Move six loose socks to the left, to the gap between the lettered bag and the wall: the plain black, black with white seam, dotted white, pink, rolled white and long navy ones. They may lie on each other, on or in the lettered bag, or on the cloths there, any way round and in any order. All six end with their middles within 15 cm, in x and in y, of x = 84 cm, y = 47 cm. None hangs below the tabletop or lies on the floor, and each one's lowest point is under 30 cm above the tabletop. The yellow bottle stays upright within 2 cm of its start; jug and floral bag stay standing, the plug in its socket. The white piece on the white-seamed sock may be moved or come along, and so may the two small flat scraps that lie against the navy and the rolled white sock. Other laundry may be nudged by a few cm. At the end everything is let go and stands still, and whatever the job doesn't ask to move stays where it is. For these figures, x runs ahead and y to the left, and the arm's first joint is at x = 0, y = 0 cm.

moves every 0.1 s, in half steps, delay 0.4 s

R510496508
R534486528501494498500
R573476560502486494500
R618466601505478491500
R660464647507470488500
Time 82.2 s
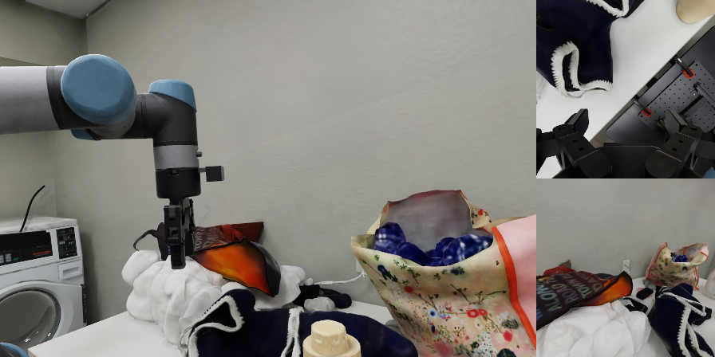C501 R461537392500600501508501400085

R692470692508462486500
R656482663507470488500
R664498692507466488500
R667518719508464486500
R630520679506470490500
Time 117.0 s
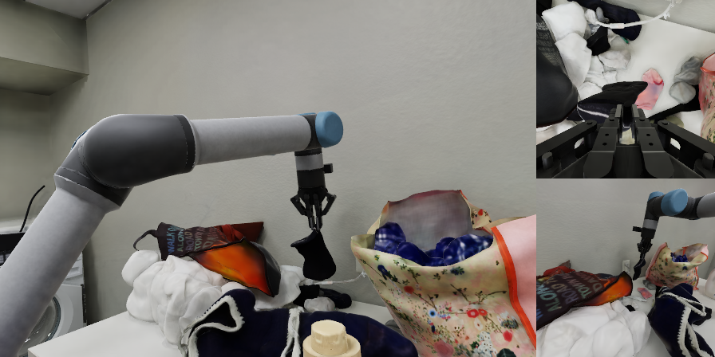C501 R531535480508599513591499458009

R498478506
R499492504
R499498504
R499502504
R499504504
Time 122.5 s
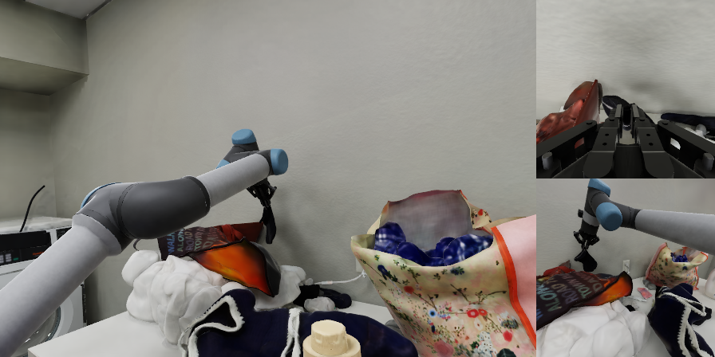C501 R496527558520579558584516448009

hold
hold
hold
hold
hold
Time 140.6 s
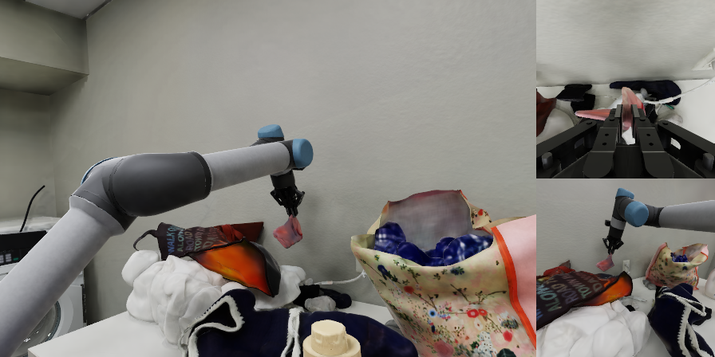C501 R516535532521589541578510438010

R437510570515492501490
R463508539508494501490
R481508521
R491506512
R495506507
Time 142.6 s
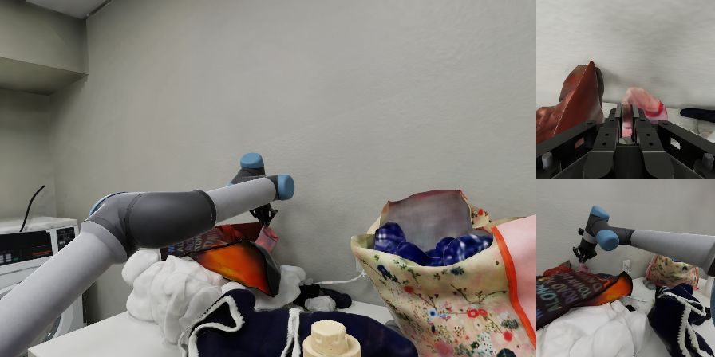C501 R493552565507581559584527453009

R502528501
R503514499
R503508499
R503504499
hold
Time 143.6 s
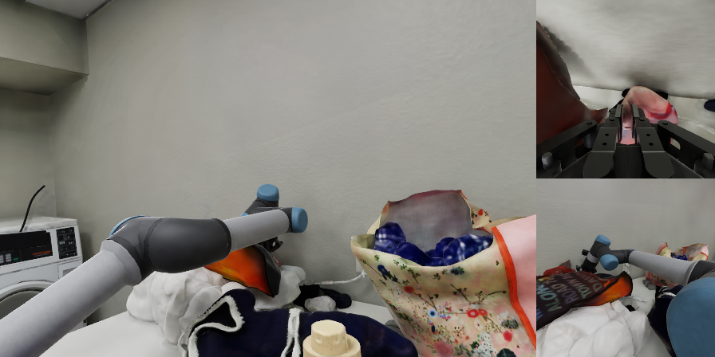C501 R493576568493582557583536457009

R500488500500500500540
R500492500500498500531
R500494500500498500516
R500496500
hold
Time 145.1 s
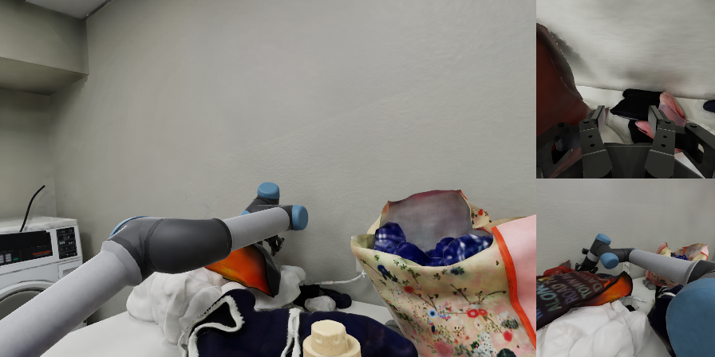C501 R494574568493582557583536458049

R625380297465510480500
R591404342473508485500
R590388295465508484500
R591366231455508483500
R574384265461506485500
R552408316470504488500
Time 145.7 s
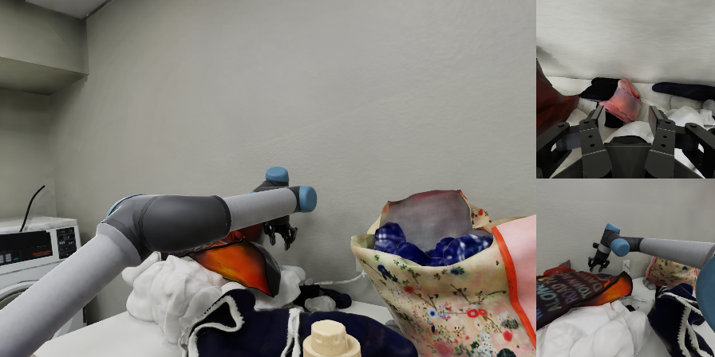C501 R508564548501589545583524450049

R541404293467502492500
R532404279466502493500
R522418316472502494500
R513428338476502495500
R505450393484500496500
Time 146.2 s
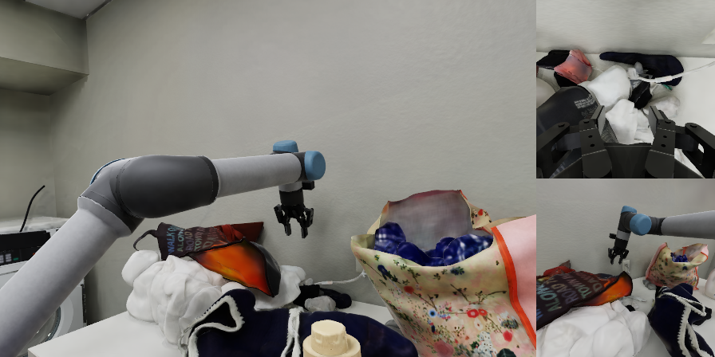C501 R521550517509596527582508444049

R502466434491500496500
R499476463
R499482480
R498486489
R497488492
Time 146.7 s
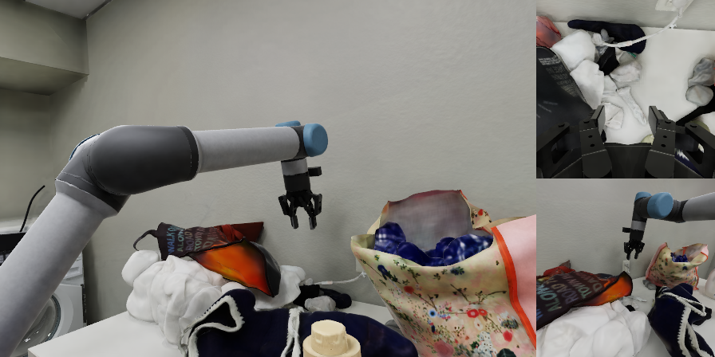C501 R524540492511598514582499443049

R498488495
R497492497
R498494499
hold
hold
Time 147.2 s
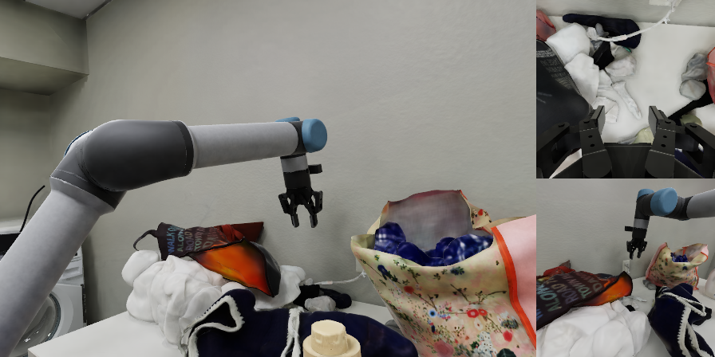C501 R524538489512598512582497443049

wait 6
R501504503
R501504503
R501504503
R504520500499496502500
R510560495499488504500
R518618486497474503500
R524684471496460505500
R523742451496446505500
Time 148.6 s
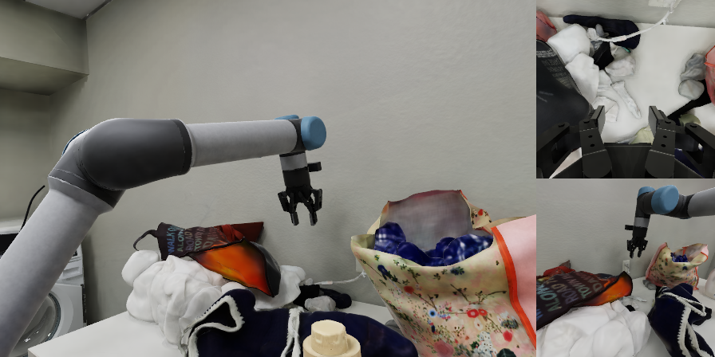C501 R524537488513598512582497443049

R517704455498456506500
R506726440498450506500
R490734425500448506500
R477740414500444506500
R477688427500456504500
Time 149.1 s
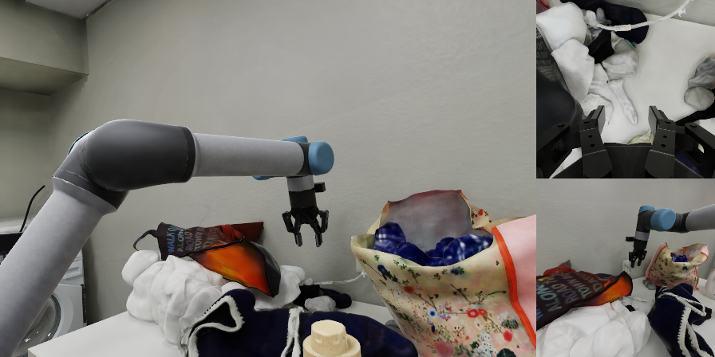C501 R527556486509599513590498456049

R472664429500460504500
R475622443501470503500
R479584460501480503500
R487552473502488501500
R491530484500494500500
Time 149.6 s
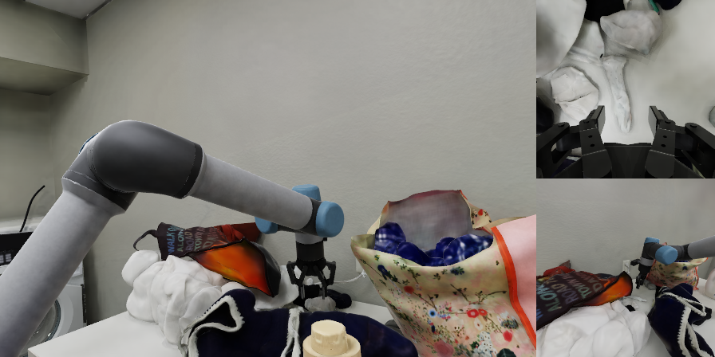C501 R526589476503599514598500480049

R495516490
R498508493
R500506496
R501504496
hold
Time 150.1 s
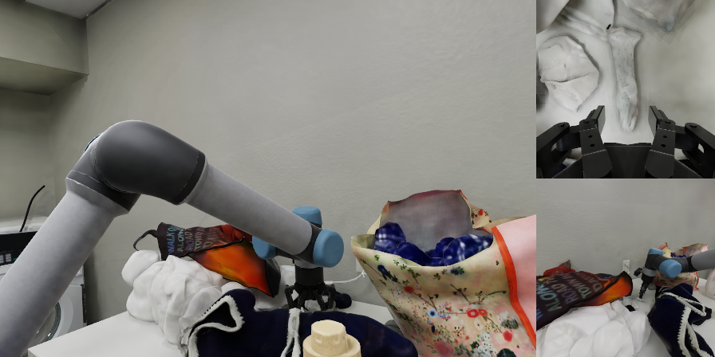C501 R523601471500599515600501491049

hold
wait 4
R500510500
R502522501
R502534501
R502542501
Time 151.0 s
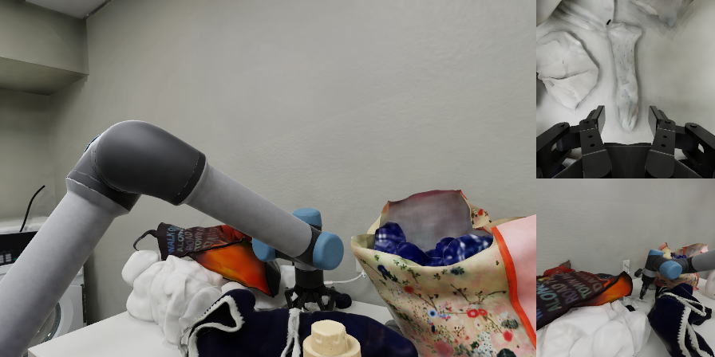C501 R523602470500599514600501491049

R503542499500498500500
R503532499500498500460
R500522500500498500460
R500512500500498500460
R500506500
R500504500502500501463
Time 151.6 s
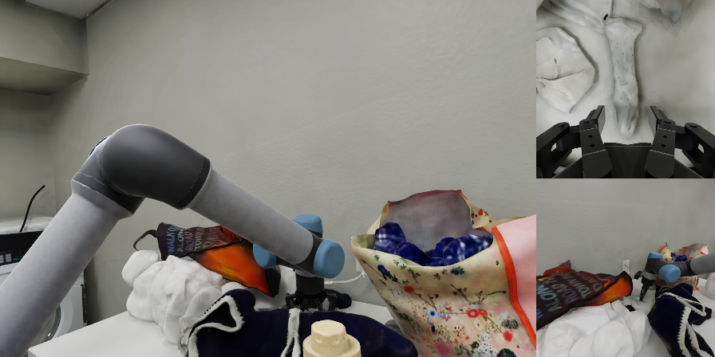C501 R523607470500599514600501491049

R500502500502500501474
R498502499500500500473
R498502499500500500473
hold
hold
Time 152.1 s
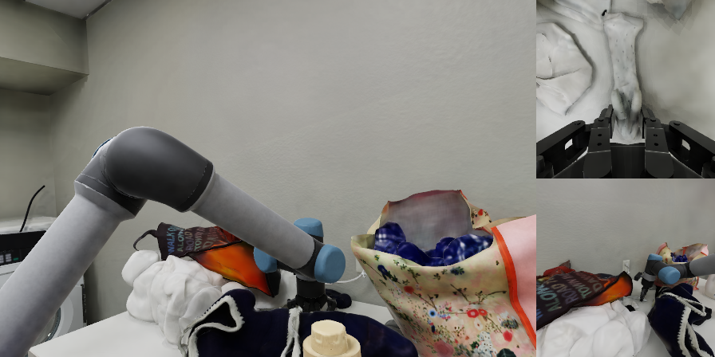C501 R523609470500599514600501492027

R500500500500500500476
R499498502500500500477
R499498502500500500478
R499498502500500500479
R500498500500500500479
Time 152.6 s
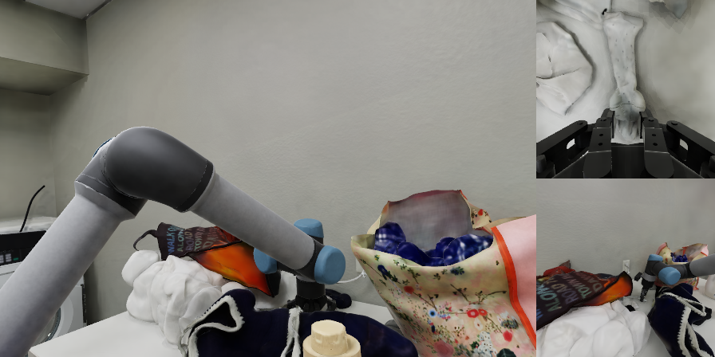C501 R523609470500599515600501492023

R500498500500500500479
hold
hold
hold
hold
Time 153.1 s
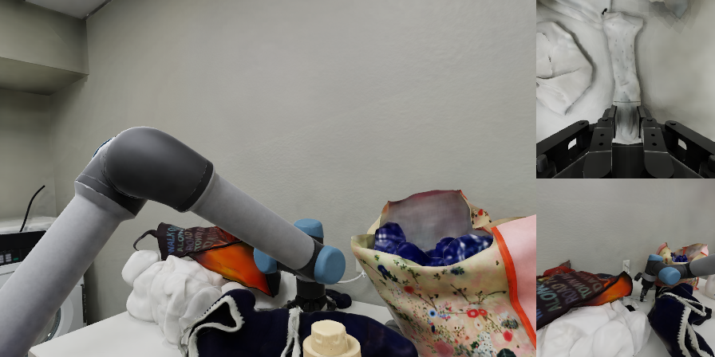C501 R523609470500599515600501492021

R502486501
R502474501
R502462501
R501454503
R501448503
R501444503
R502442501
R502444501
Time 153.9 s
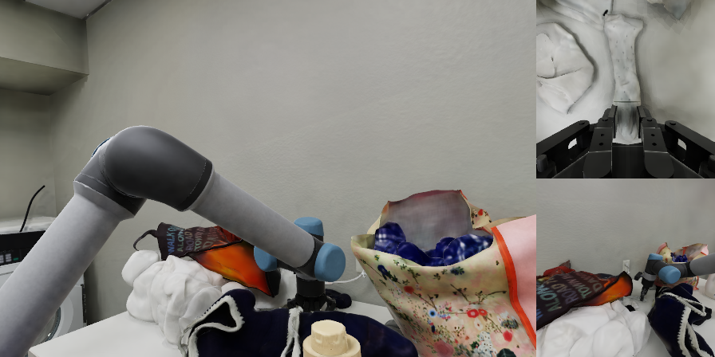C501 R523608470500599514600502492020

R502456501
R502468501
R502478501
R502484501
R502490501
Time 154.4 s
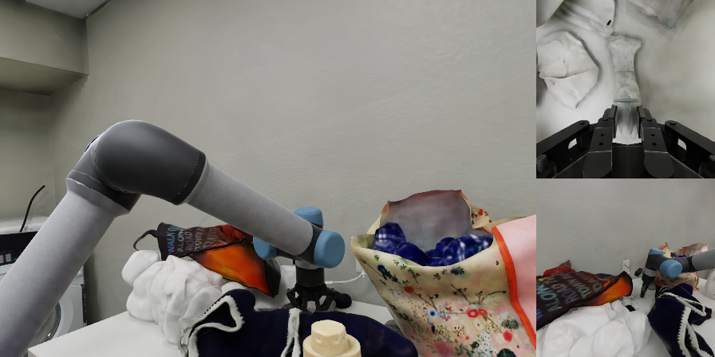C501 R523601470499599514600502492020

R502494501
hold
hold
hold
hold
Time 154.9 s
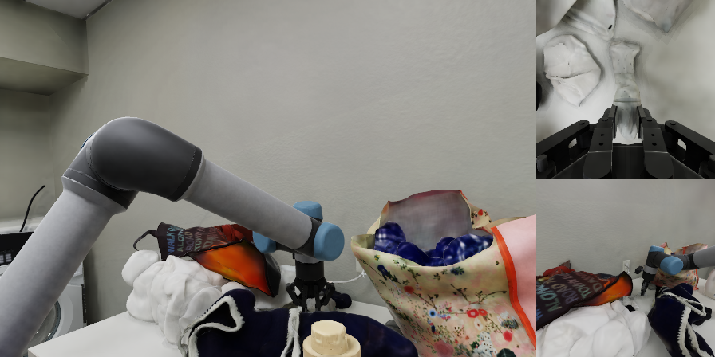C501 R523597470500599515600501492020

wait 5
R502494505
R514468520501504498490
R527430542500510496490
R541384567501516492490
R548338587502522488490
R549298600505526487490
R541268604506528485490
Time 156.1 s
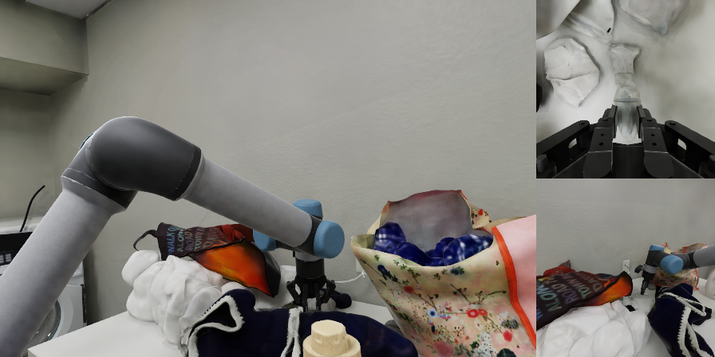C501 R524595471501599515600501491020

R527316581507522488490
R514308574507522488490
R502308567507522488490
R494308560507522488490
R489322551508520490490
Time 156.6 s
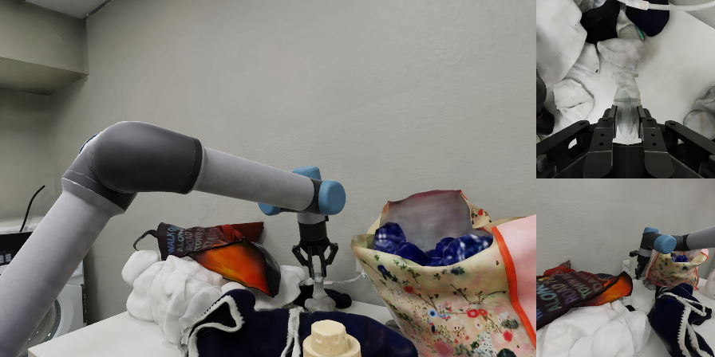C501 R532570484509598516598495480020

R486362537507516492490
R489408524504512495490
R491448513503506499490
R495476509
R496492505
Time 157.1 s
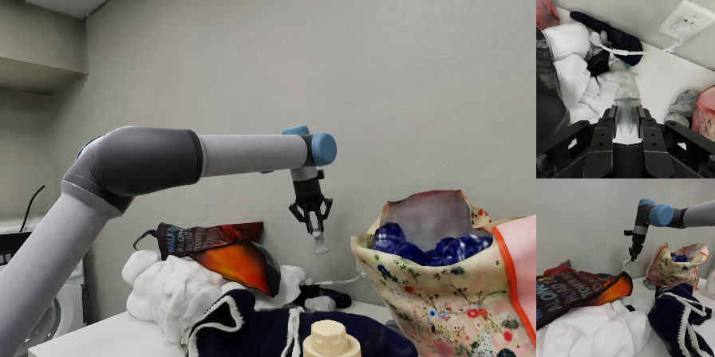C501 R533541493517597519594489469020

R497500503
R497504503
R497504503
R497504503
hold
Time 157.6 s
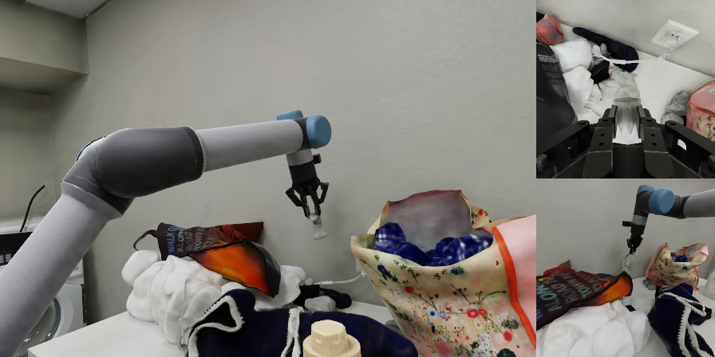C501 R532532495519596520593488465020

hold
hold
hold
R497502520503502499490
R481504572513508499490
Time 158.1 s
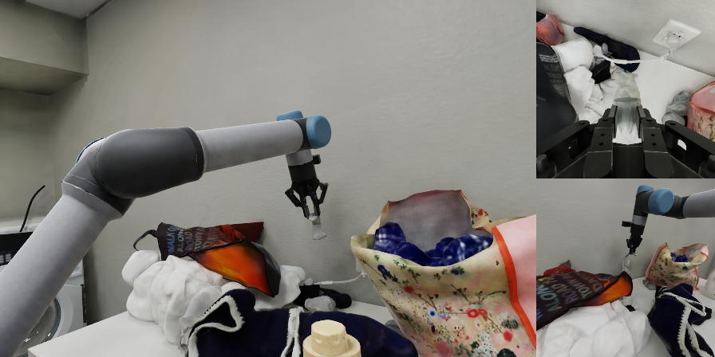C501 R531532496519596520593489465020

R452510647529512498490
R416514725545518500490
R422512697540516501490
R387514737549518506490
R354516757553518512490
R377512708543514510490
R353512714546512515490
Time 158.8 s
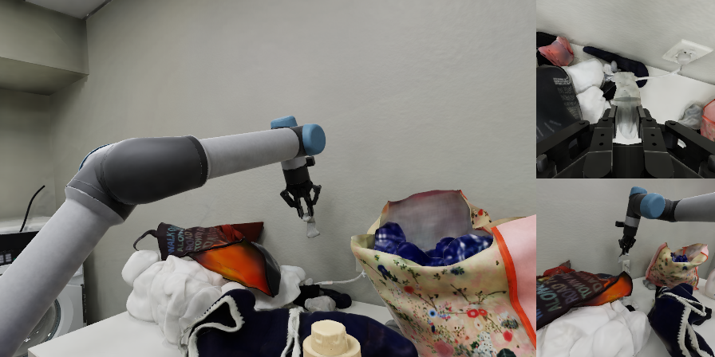C501 R526534511520594528591492460020

R351512691543510517490
R368510659537506514490
R403506613528504511490
R437502568517502506490
R467500536509502504490
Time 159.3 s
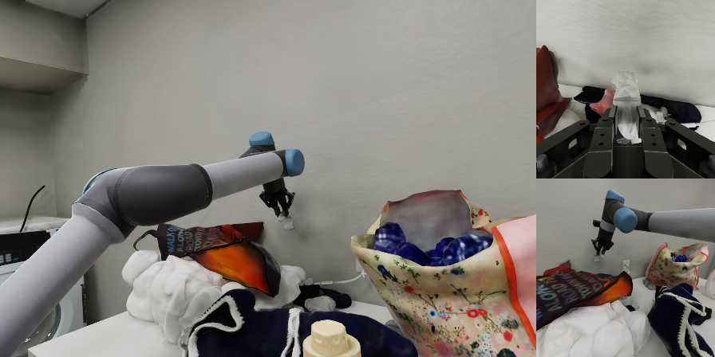C501 R510536542520586546588505453020

R485500518
R495500509
R499498504
hold
hold
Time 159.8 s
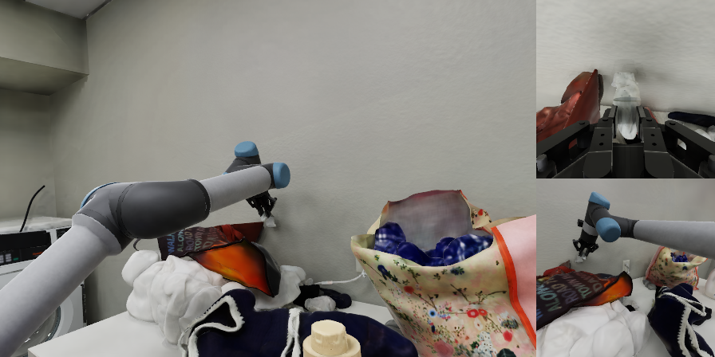C501 R494537561516579559586518452020

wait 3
R505554508497496507490
R513668527491492522490
R518778537487488540490
R517754532488488536490
R515746523488490536490
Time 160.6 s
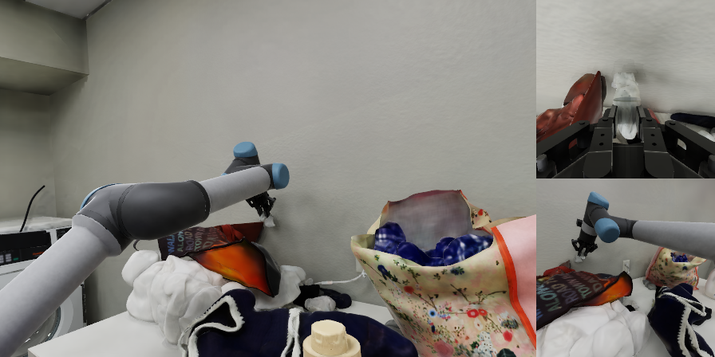C501 R493537562516579559586519452020

R510668513491494524490
R507608505494496515490
R504560500497498507490
R504532500
R505516498
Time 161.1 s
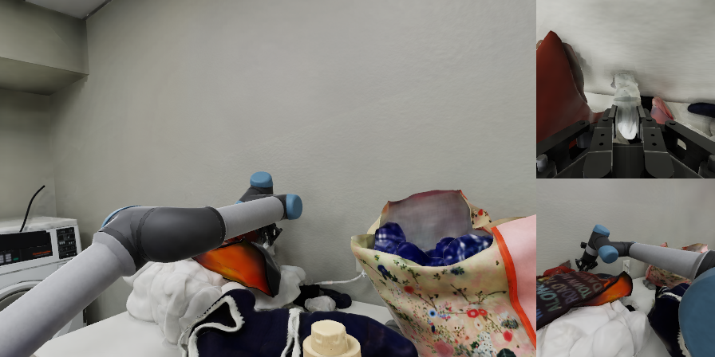C501 R495568567501583556584530455020

R505510498
R503506497
R503504497
hold
hold
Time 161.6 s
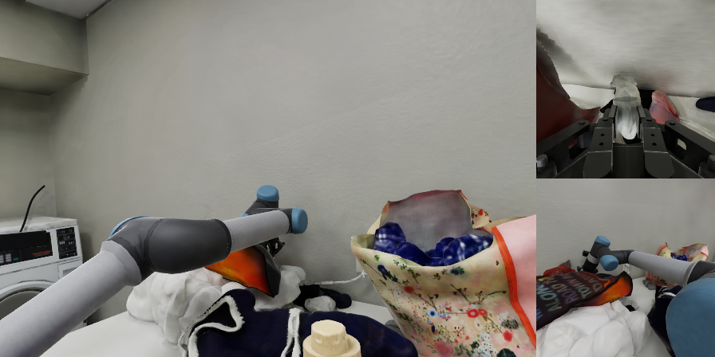C501 R495578567496584554583533456020

hold
R499494502
R499494502
R499494502
R497494501
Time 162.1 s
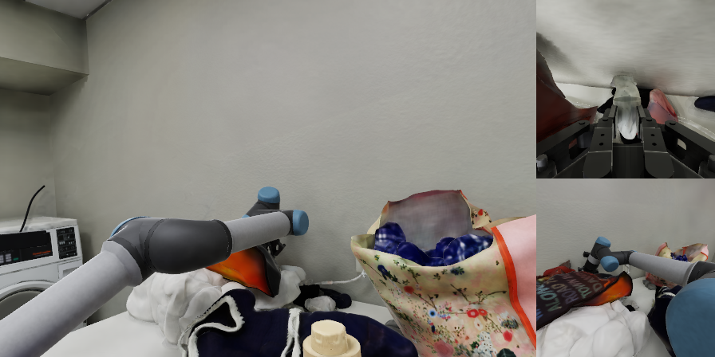C501 R496580567496584554583533455020

R497496501
R498494499500500500536
R498488499500500500536
R498488499500500500536
R499488502500500500536
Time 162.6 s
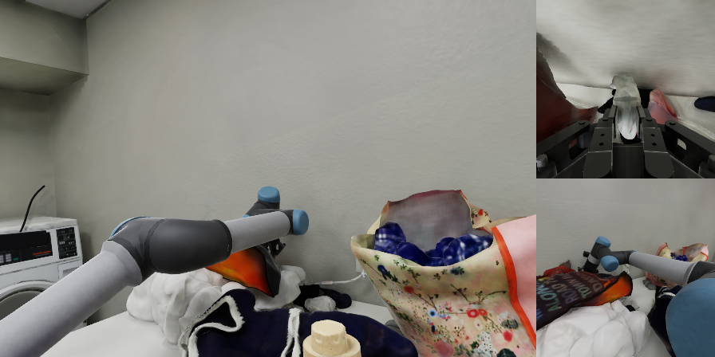C501 R496579567496584554583533456020

R499490502500500500530
R499492502500500500515
hold
hold
R498504499
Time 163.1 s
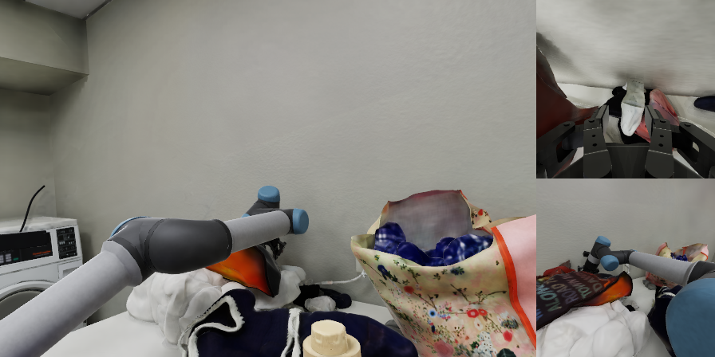C501 R496578567496584554583533455048

R498504499
R498504499
R498504499
hold
hold
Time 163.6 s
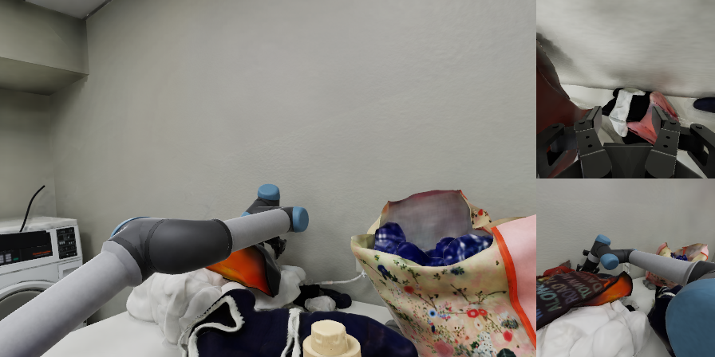C501 R496577567496584554583533455056

hold
R515486484496502499500
R552452437490504494500
R597406364477508487500
R639354277462510481500
R622370301466508483500
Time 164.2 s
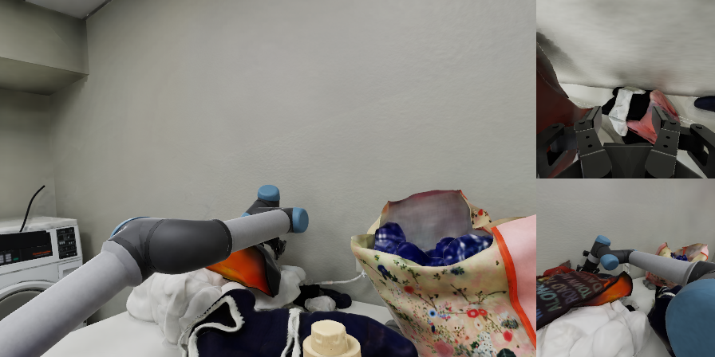C501 R496578567496584554583533455056

R590398344475506488500
R589380296468506488500
R589358236458506486500
R575376267464506488500
R552402321474504490500
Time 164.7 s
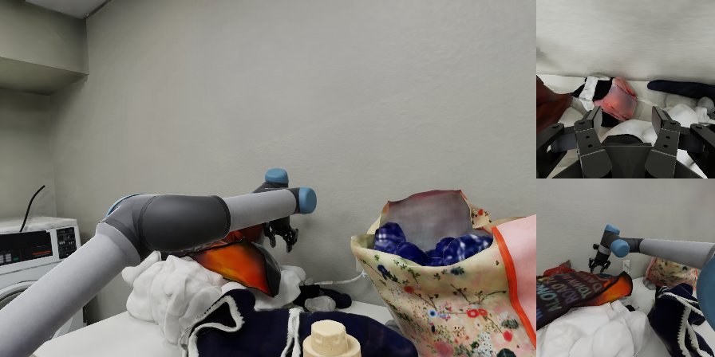C501 R509566547503590543583522449056

R542398296469504490500
R532398283469502492500
R523414318474502494500
R516426341478502496500
R509450394486500497500
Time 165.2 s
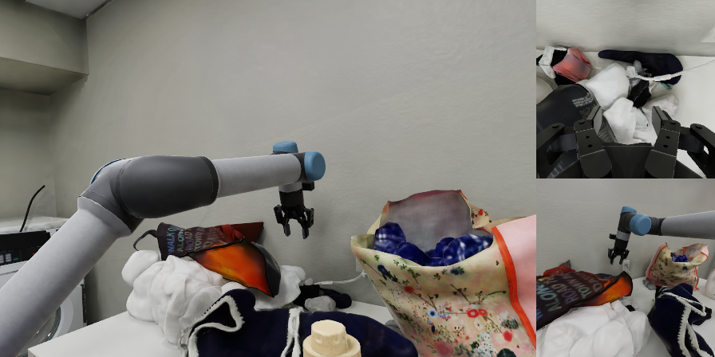C501 R520550517509596526582508444056

R504466433492500499500
R504476463
R502482479
R502486488
R503488493
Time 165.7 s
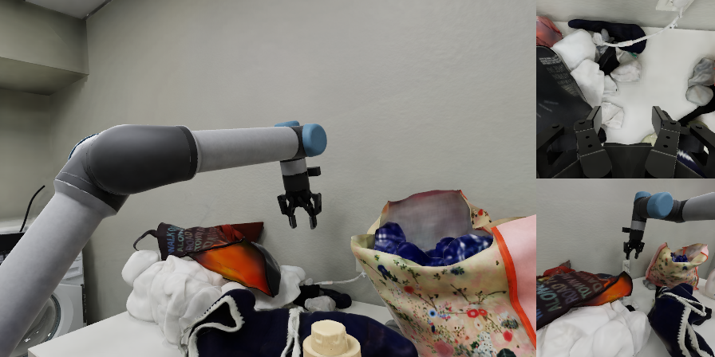C501 R524540492512598514582498443056

R502490494
R501492496
R501494498
hold
hold
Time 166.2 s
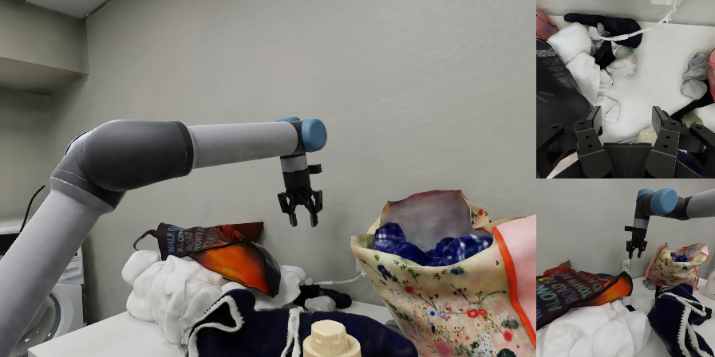C501 R524538489512599512582497443056

hold
hold
hold
hold
R501504503500502500500
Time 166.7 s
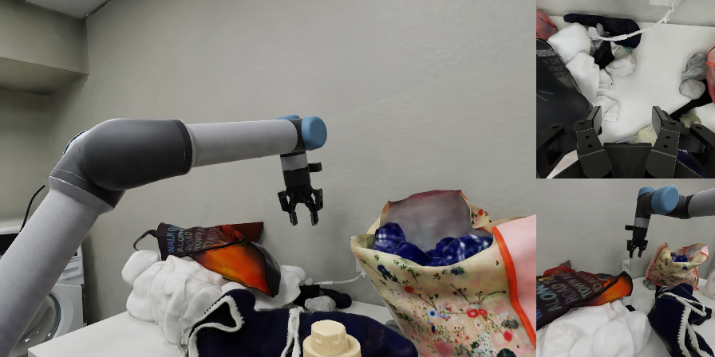C501 R524537488512599512582497443056

R504512506500508500500
R506524511499516502500
R511540517501526503500
R515558523500538504500
R517576528502548505500
R519592533502556507500
R520604538503564508500
R522618538503572510500
R521626540503578510500
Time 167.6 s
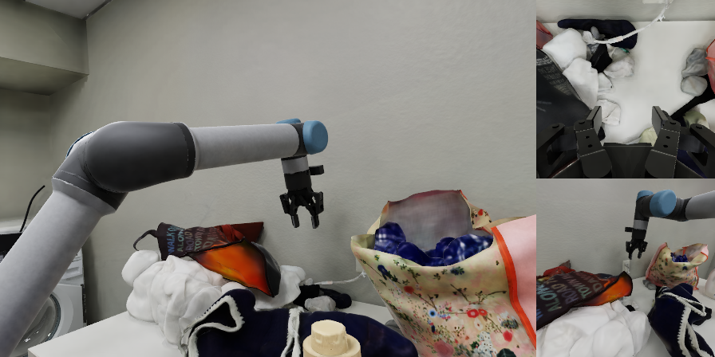C501 R525540490513599512576498435056

R521634540503582510500
R519640540503584508500
R517642539503586508500
R513642537504584506500
R512642535502584505500
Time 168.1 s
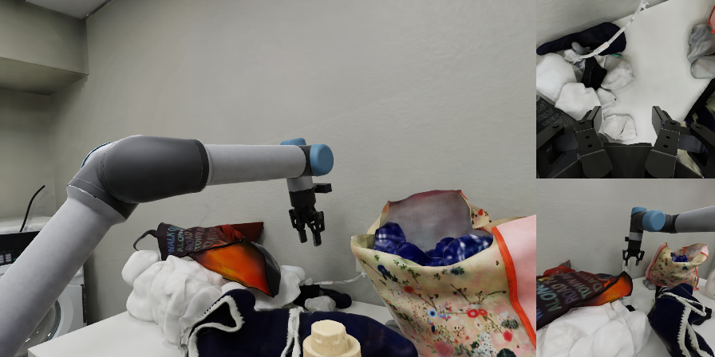C501 R529555495512599509549502413056

R509638531502580505500
R506634528502576505500
R503624525502570505500
R502610522503562503500
R500596517501552503500
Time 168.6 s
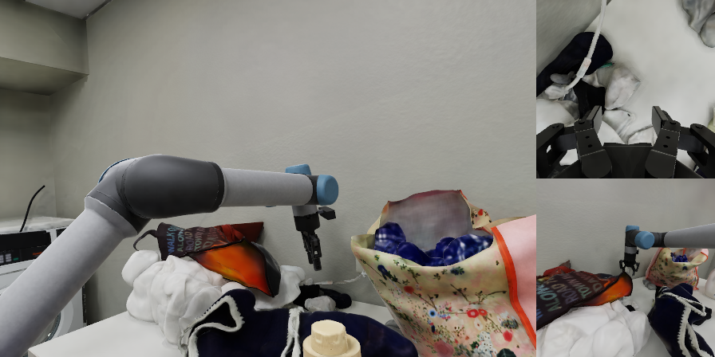C501 R532574501513599506507505400056

R499580515501542503500
R498562510499530502500
R498544506499520502500
R499530504499512502500
R497520503
